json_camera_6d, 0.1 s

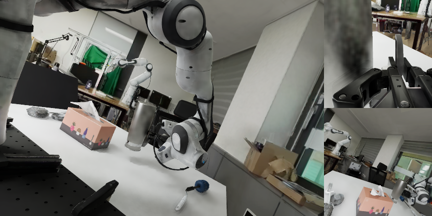R -61 133 898, -61 -19 77, 72 25 64, 12. Camera 341, 40 -92 -4
{"arm": {"position": [-0.061, 0.133, 0.898], "rotation": [0.316, -0.949, 0.019, 0.723, 0.253, 0.643], "gripper": 0.012}}

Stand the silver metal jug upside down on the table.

{"arm": {"position": [-0.067, 0.167, 0.907], "rotation": [0.385, -0.919, 0.078, 0.697, 0.346, 0.628], "gripper": 0.000}}
